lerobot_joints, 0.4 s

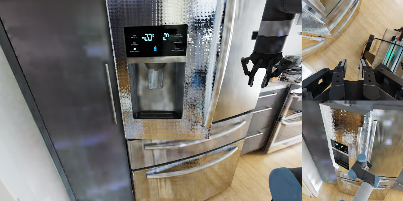R joints -201 -121 116 -92 -93 24, 323 5 331, 8 -9 -99, -71 -71 1, 28. Camera -29 509 507, 86 -26 -43, -31 -95 -4
{"j1.pos": -200.9, "j2.pos": -120.6, "j3.pos": 116.4, "j4.pos": -92.1, "j5.pos": -93.2, "j6.pos": 23.8, "grip.pos": 32}

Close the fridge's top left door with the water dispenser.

{"j1.pos": -192.9, "j2.pos": -123.3, "j3.pos": 117.6, "j4.pos": -96.1, "j5.pos": -98.7, "j6.pos": 34.4, "grip.pos": 0}
